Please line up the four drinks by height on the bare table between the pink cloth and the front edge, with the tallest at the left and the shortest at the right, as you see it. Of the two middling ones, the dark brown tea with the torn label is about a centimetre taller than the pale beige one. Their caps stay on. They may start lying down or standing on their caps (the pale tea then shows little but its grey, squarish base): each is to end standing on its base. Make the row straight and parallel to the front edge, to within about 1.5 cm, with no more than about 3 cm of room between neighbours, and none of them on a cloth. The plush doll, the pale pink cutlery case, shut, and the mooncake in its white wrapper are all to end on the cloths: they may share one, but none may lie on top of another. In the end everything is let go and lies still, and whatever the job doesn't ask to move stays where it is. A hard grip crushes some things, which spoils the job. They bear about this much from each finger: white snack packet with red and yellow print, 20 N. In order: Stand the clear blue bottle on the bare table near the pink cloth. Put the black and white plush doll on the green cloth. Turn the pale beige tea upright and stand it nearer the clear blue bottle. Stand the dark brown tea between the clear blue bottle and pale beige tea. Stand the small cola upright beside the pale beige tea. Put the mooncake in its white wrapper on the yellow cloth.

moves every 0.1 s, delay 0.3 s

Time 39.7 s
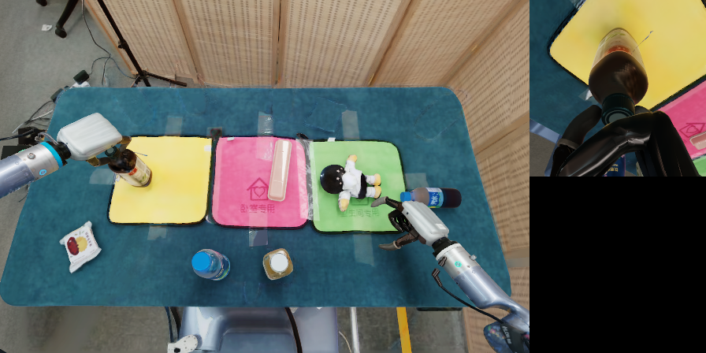C570 R573682286410543491490499599092e608590226 L416660321516597480575501567029e401577243

L559485473501523498490
L559486473501523499490
L559488471501523499490
L559489470501524499490
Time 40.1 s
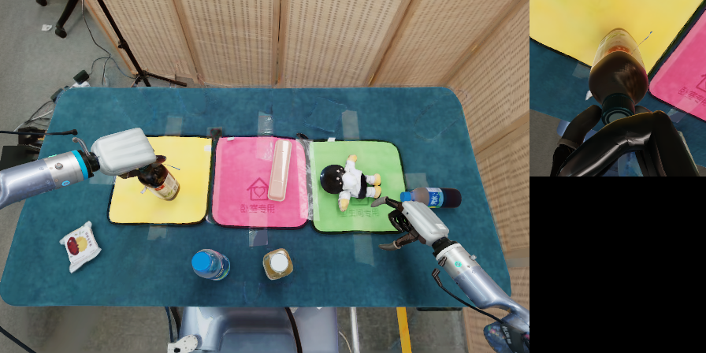C570 R573682286410543491490499599092e608590226 L439656310510597476592501540029e405570244

L558491468500525499490
L558493466500526499490
L556497462500526498490
L554500459500527498490
